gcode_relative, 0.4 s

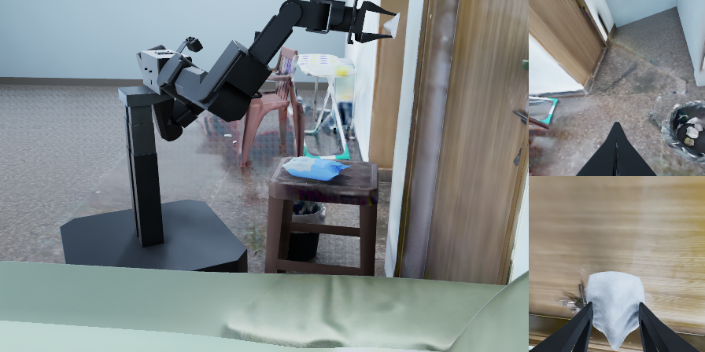R 447 -756 1048, 84 -53 -12, 10 -7 99, 43. L 587 273 700, 92 -13 -38, -29 -87 -39, 0. Base. Camera -303 -1687 1105, 40 85 -34, 91 -42 0

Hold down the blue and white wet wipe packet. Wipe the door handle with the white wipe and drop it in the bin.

T1 G91 G1 X0.0 Y0.0 Z0.0 A0.0 B0.0 C0.0 S0.0
M100 (base) -0.4 18.8 0.3
